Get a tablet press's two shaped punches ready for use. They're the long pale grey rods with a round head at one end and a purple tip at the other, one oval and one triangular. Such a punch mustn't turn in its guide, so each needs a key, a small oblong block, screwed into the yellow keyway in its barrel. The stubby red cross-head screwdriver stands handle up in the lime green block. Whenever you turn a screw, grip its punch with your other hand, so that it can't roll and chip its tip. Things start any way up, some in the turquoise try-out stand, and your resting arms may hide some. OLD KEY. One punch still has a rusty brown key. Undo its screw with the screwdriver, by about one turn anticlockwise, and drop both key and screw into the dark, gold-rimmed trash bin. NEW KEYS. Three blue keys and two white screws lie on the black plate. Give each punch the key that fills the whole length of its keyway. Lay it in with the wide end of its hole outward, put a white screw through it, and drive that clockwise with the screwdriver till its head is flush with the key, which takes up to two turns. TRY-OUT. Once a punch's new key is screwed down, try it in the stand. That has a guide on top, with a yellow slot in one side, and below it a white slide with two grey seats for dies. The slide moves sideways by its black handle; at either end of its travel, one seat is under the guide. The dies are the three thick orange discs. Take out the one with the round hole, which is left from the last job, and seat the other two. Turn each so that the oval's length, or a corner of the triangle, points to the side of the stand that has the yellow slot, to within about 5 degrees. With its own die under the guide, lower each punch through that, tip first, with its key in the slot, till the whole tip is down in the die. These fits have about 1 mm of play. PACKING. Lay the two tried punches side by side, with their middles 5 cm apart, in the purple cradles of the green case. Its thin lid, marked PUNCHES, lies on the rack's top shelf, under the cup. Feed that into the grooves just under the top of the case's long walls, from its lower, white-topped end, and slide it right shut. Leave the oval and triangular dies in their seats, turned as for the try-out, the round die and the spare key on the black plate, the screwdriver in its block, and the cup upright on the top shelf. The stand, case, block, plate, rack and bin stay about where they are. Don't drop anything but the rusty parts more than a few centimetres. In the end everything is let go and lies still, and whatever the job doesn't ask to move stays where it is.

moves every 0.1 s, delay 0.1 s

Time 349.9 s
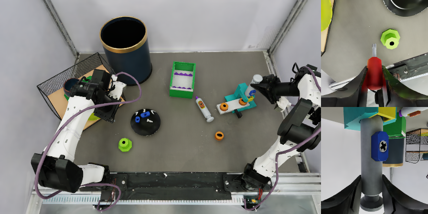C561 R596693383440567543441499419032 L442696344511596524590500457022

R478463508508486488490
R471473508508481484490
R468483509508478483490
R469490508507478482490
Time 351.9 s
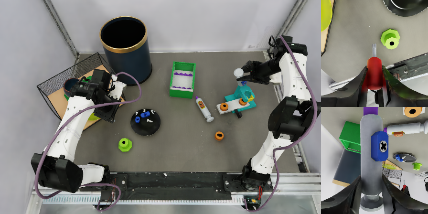C561 R579688388461588527490525404032 L442696344511596524590500457022

R494491507505497501490
R495494505504498502490
R496497502502499502490
R497498501
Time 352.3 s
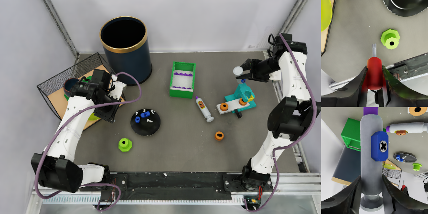C561 R578686390460587528492528404032 L442696344511596524590500457022

R498499501
R498499501
hold
hold
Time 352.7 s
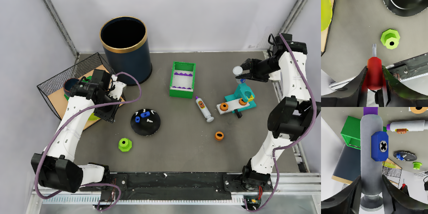C561 R577686390459587529492528404032 L442696344511596524590500457022

R493503503502494494490
R485506506503488489490
R479509508505483483490
R479511510506481479490
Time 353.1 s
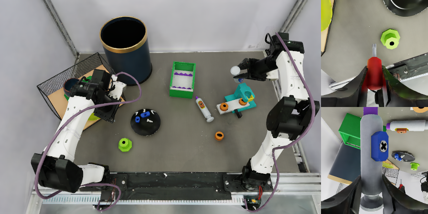C561 R572686391460588527503531405032 L442696344511596524590500457022

R484513509506481477490
R489514511507481475490
R491515511507482475490
R491516510507482474490
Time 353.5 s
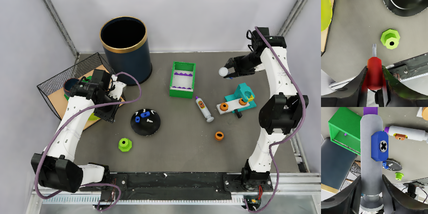C561 R563690394470592525528534410032 L442696344511596524590500457022

R490516511507482474490
R490514513509481474490
R491514515510481474490
R492514515510481474490
